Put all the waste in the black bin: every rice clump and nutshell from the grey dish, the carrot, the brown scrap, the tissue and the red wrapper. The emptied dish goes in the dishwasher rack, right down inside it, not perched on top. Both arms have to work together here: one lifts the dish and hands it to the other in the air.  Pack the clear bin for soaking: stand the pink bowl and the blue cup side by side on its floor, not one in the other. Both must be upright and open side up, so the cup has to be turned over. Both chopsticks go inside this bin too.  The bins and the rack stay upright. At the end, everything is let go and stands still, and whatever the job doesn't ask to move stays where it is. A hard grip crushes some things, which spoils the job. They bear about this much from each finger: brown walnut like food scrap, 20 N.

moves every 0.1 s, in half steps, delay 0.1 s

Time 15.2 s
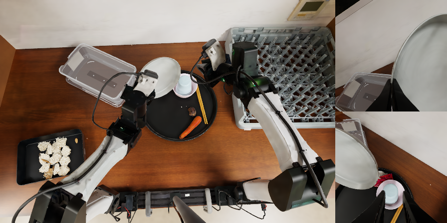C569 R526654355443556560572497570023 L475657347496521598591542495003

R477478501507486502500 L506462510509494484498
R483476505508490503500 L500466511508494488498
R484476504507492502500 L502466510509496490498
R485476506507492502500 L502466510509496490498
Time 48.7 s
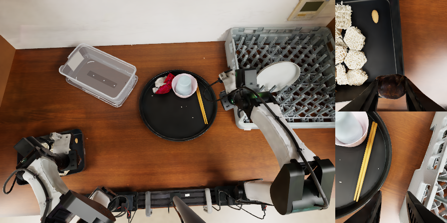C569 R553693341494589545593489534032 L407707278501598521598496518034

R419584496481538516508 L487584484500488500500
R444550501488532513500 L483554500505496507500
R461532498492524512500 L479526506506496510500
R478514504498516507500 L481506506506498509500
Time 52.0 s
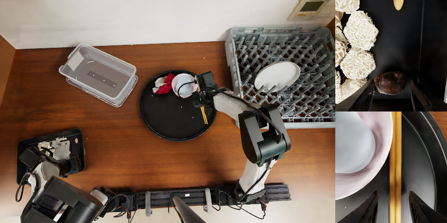C569 R537719353492591542599500517039 L403718278495597524597499522046

R514526475492500497500 L496498501
R515524477492500497500 L496498501
R510518483495500498500 L496498501
R506512489 L496498501
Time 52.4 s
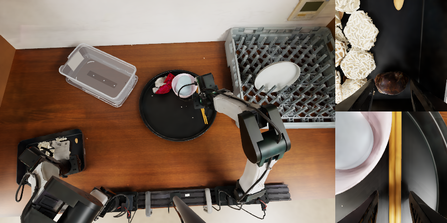C569 R538721350493592539599500517039 L403718278495597524597499522046

R504506494 L497498503
R504506494
R502506495
R502506495
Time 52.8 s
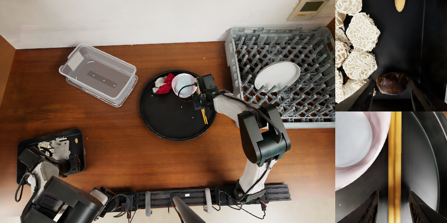C569 R538721350493592540598500517039 L402718278495597524597500522046

R502506495
R502504495497498499461
R502504495497500499461
R502504495497500499486
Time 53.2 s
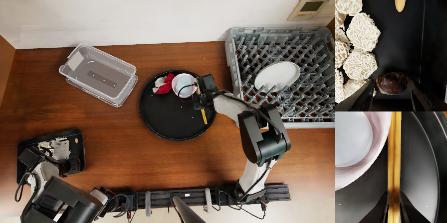C569 R538721350493591540598500518013 L402718278495597524597500522046

R502504495497500499488
R502504495497500499488
R502504495497500499488
R496470512505500502490 L480460519506500509500
R491436532512500504490 L455420539512500519500
R504416531514502486490 L461378537513498523500
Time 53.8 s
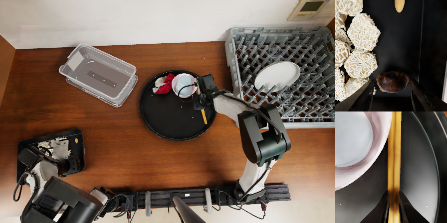C569 R538721350493592539598500518013 L400713280493596526598501522046

R515400533517502467490 L484356524513498516500
R519372542528502467490 L536374514517490504500
R514346552536500473490 L569396518526486494500
R511324554532500505490 L607432541543476479500
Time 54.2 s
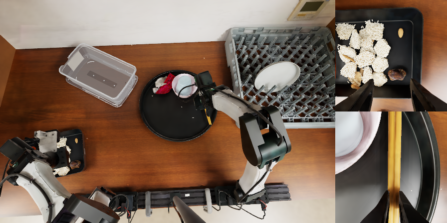C569 R543714348510593536597483518013 L404692282489594532597504523046

R504316552525500531490 L623456565558470466500
R493348520512502558490 L633490585561468448500
R485382489504504574490 L634514589556468430500
R446414472505508588490 L635522595548474410493
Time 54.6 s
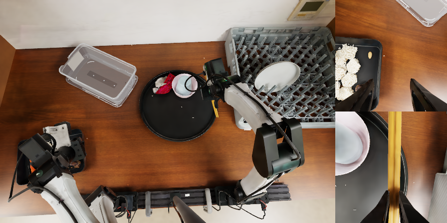C569 R547696349497593537599497514013 L422684297496578563594482528046

R415432471508516600490 L639520595540480396493
R391448475508520607490 L634516589527490390500
R383454477503522611490 L631516579514500389500
R382450485499520610490 L619518571502508396500
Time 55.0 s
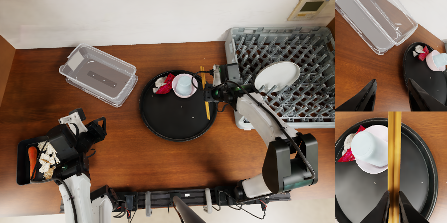C569 R535693347460579547591542507013 L441681318525550583577437515040

R383448486495516607490 L613520563493514402500
R377442489488504604490 L604512556489520412500
R372444486478492601490 L598510551485524418500
R372450486469476596490 L593504549481528426500
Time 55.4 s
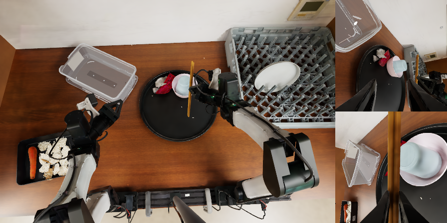C569 R518686350430545555558581507013 L458679332552527581545410501040

R372458482465464591490 L589492555483530431500
R382442467465452581490 L586470550486534439500
R392426455467446569490 L585462540486536443500
R419416459476452553490 L569466516487532456500
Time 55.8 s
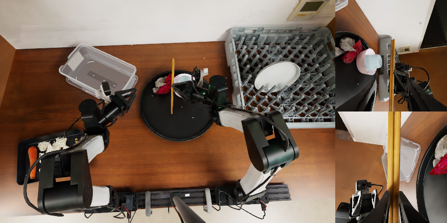C569 R501683349409516538518598503013 L472675342572508569515401496040

R440418463482460537490 L549476500484526465500
R464440475487472522490 L527490492485514478500
R475454486494480513490 L515498494489508487500
R483460494502486510490 L507502497493504494500
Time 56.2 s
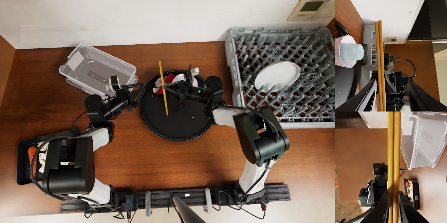C569 R495678345403506525504600494013 L478671342579501562501400501040

R484460498507490508490 L504502500
R485460500509492507490
R486460501511492506490 L503504501
R489466500509494505490
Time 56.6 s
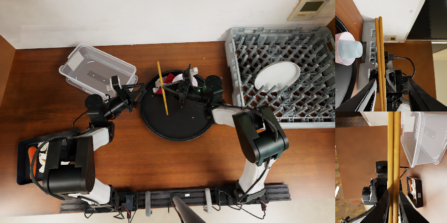C569 R494675345403503523502600495013 L478671342579501561500400502040

R493480498505496502490
R497490499
R497490499
R500492500
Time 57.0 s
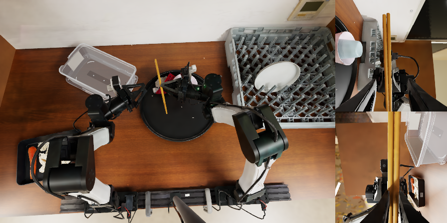C569 R493673345402502521501600496013 L478671342580501561500400502040

R500494500
R500494500
R500494500
R501494502
R501494502
R500496500
R502496499
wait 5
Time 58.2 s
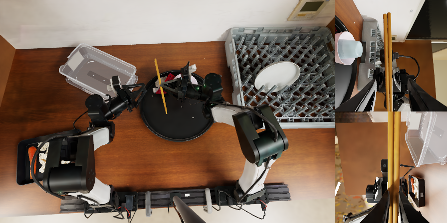C569 R493673345402502521501600497013 L478671342580501561500400502040

hold
hold
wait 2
L509498516
L517498532
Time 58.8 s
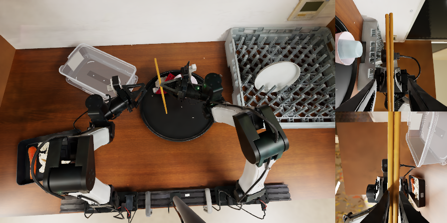C569 R493672344402501521501600497013 L479672342580501560500400502040

L538494547
L554494554500496500500
L556496549
L550498545497494499500
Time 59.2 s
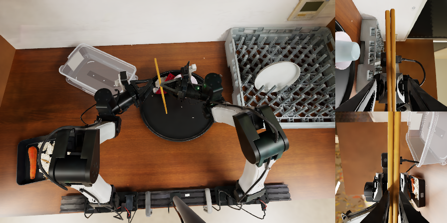C569 R493672344402501521501600497013 L488672348581501558500400502040

L534498536497492499500
L523498525496492500500
L509496518496494500500
L501492514
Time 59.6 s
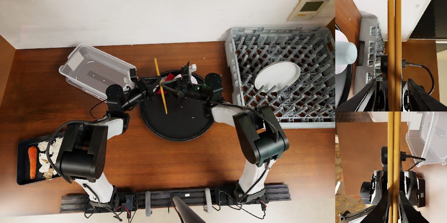C569 R493672344402501521501600497013 L494674351581503559500400504040

L496490512
L497492510
L497492510
L497492510
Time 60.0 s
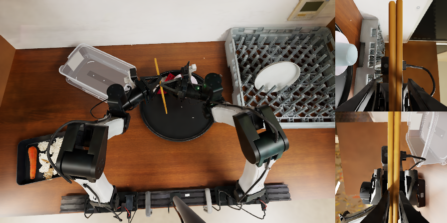C569 R493672344402501521501600497013 L493673352580503560500400504040

L498492507
L498496505
hold
hold
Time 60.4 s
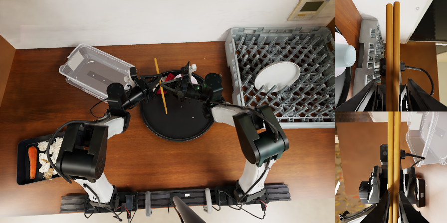C569 R493672344402501521501600497013 L493672353580503560500400504040

hold
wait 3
L502500499500500500460
L500500500500500500460
L500498500502500499485
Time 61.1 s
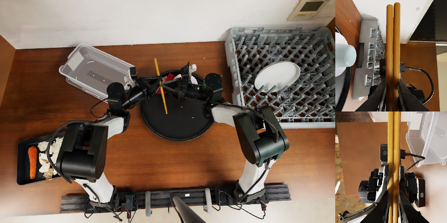C569 R493672344402502521501600497013 L493673353580503560500400505014

L500498500502500499487
L500498500502500499487
L500498500502500499487
hold
hold
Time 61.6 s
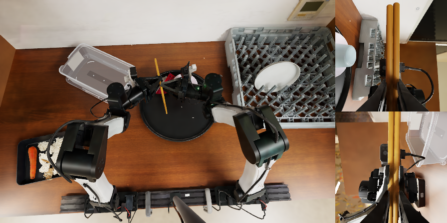C569 R493672344402502521501600498013 L494673353580503560500400504013

R500502500500500500533
R500502500500500500533
R500502500500500500522
hold
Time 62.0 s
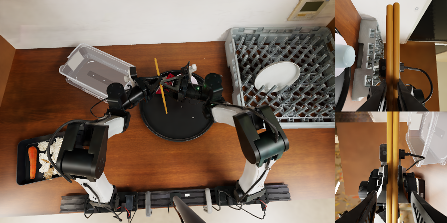C569 R493672344402502521501600498044 L493672353580502560499400504014

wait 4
R514502503 L486502491
R527502504 L469504482
R547484505504500500500 L446492483501496502490
R566466504511502500500 L426480482503494503490
R564462515520516486500 L412464505501480508490
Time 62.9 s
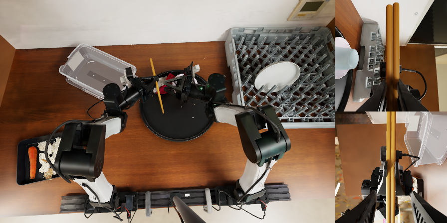C569 R499672346403502523501600497044 L486672354577502564499400505014

R555472524526530473500 L403460526500468515490
R540484542538538455500 L384472561491452527490
R537494565545544441500 L363470593490438539490
R534500579548536427540 L347474608488434550490
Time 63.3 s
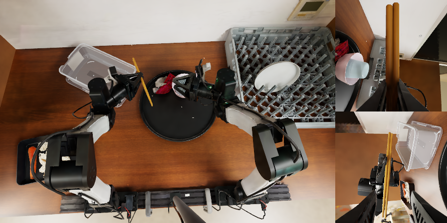C569 R507674347409522536522597495044 L469674361561521576506403523014

R531488589552528419540 L340480611482434559490
R527482584551512413521 L343498599476444563490
R525488578547502408500 L347530587466450565490
R525500574540488405500 L358548570461460563490
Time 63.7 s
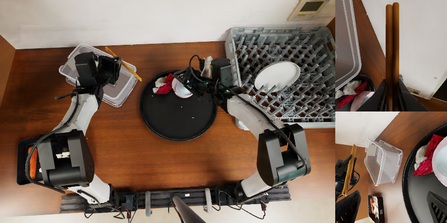C569 R512677356430554546561579502087 L447674377527550582522414545014

R525524570529480400500 L368546559461468559490
R529544562520470399500 L381536552466476555490
R528546555517464401500 L391536545467482552490
R534540536509458408500 L404558534463488547490
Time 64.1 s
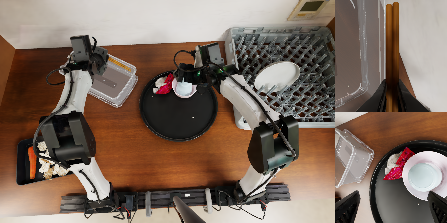C569 R516683361457581539590540516087 L430682386502573569534435568014

R539540517503454415500 L413578524459490542490
R535530508502462435500 L437606504461494533490
R528522506502468452500 L459624488465496527490
R515510511503480471500 L480620493477498518490
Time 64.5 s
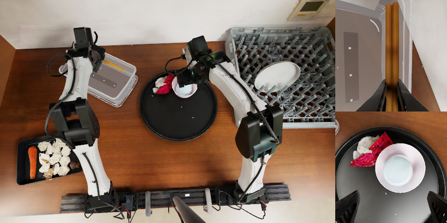C569 R522688359482594529594508534087 L421698389486584552540456581014

R504504516504488483500 L495610509487500511490
R498504516504494490500 L503594512494500507490
R496506512502496493500 L512590502493502505490
R494508511 L510566498495502504490
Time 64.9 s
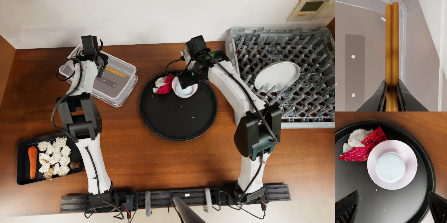C569 R523688359486594530592501538087 L420710392482584551541459581014

R494508511 L507550495495502504490
R495506509 L503538490495500504490
R496502506 L501534487493500503490
R499498503 L503536481490502502490
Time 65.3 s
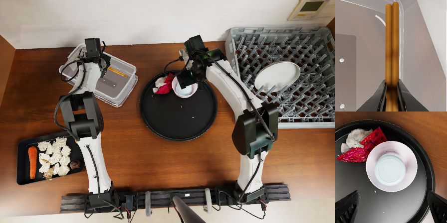C569 R522689361487595529592500539087 L420712394481582554541457580014

L503534481490502502490
L503534481490502502490
L503534481490502502490
L503528486492502501490
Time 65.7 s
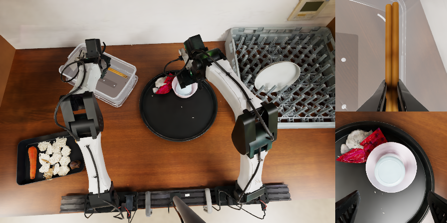C569 R522689361488595530592500539087 L420714393481583552541458581014

L503520490494502500490
L502512495
L503506497
L501504497
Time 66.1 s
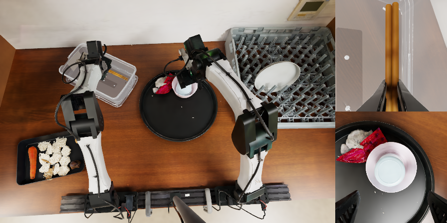C569 R522689361488595530592500539087 L420716392482584551542460582014

hold
hold
hold
hold
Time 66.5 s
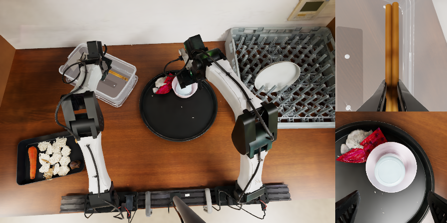C569 R522689361488595530592500539087 L420717392482585550542461582014

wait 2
R498532501496500500500 L500498500500500500514
R496562501490500497500 L500498500500500500513
R490586513492500497500 L500498500500500500510
R488596518493500498500
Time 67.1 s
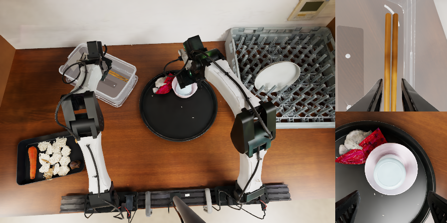C569 R521694363488595529592500539087 L420717392482585550542461582025

R489586515
R493578509496500500500
R494556507500500500500
R495540504
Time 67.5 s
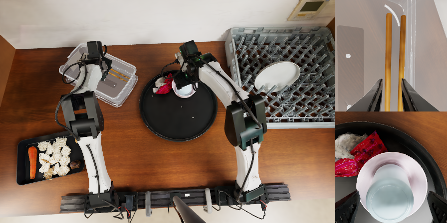C569 R519704368487594531592500540087 L420717392482585550542461582025

R499528496
R500522496
R501516497
R501514497
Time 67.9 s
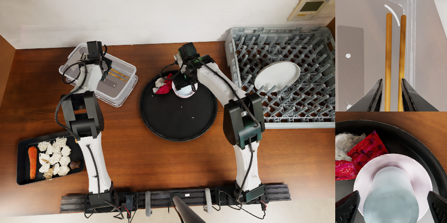C569 R519706367487595530592500540087 L420717392482585550542461582025

R501512497
R501512497
R501512497
R501512497
R502510495
R502508495
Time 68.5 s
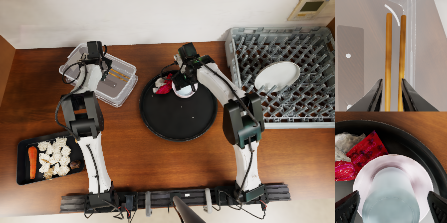C569 R519707368487595530592500540087 L420717392482585550542461582025

R502506495
R501502497
hold
hold
R501502497500500500460
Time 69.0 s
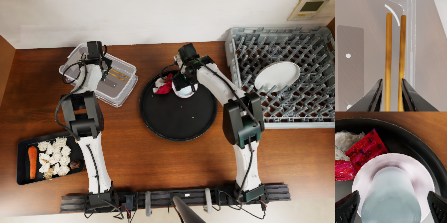C569 R519707367488595529592500540087 L420717392482585550542461582025

R502502499501500502460
R500498500501500502460
R500498500501500502460
R502498499501500502460
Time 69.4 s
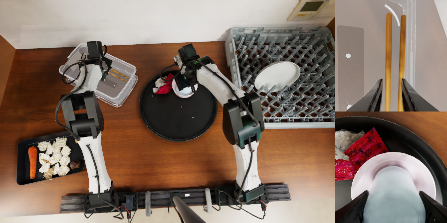C569 R519708367488595529592500540063 L420717392482585550542461582025

R502498499501500502460
R496460512508500503490 L499456509507500502500
R491422525516500507490 L497416514513500501500
R488378530519500510490 L491366506516500502500
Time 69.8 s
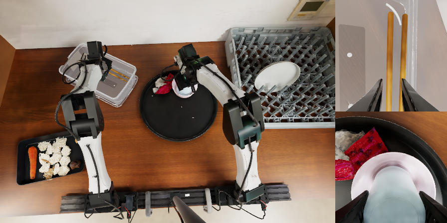C569 R519707367488595529592500540063 L421717391482586548542463583025

R484336536523500510490 L485314500520500503500
R496318517521502509490 L485296478519500503500
R510320492516502509490 L482300460516502502500
R551350454509510505490 L503350421505512507500
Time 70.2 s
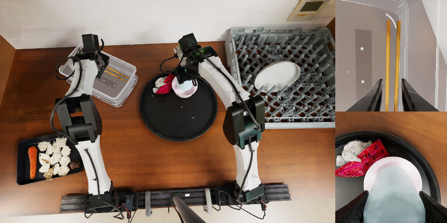C569 R519692366488595528592500540063 L421698385482586547543464583025

R582368435506516504490 L526400393495524509500
R616394430508526503490 L565444375489542515500
R641422438508534503490 L588462379491556521500
R649444447510538503490 L614468397495572526500
